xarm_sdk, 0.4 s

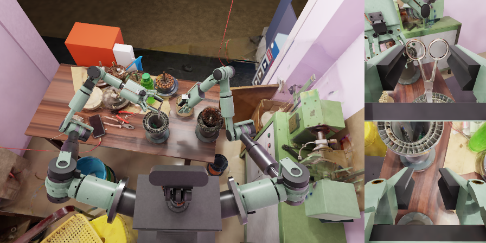R 496 -6 257, -3 50 -86, 100 7 1, 30. L 446 108 359, -35 -89 -30, -92 38 -6, 50. Camera -153 3 1345, 46 -1 -89, 1 -100 2
right.set_servo_cartesian([495.7, -6.2, 257.0, 179.4, -30.3, 94.6])
right.set_gripper_position(340)
left.set_servo_cartesian([445.9, 108.0, 359.1, -168.8, -72.1, -123.2])
left.set_gripper_position(567)

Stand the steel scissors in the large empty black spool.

right.set_servo_cartesian([495.7, -6.2, 257.0, 179.4, -30.3, 94.5])
right.set_gripper_position(348)
left.set_servo_cartesian([450.2, 114.1, 360.5, -171.8, -74.5, -119.8])
left.set_gripper_position(85)
